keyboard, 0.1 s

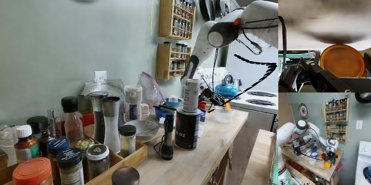R 571 284 900, 62 52 -58, 69 -1 73, 79. Camera 313, 0 22 98, 100 -2 0

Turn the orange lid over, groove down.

> x21
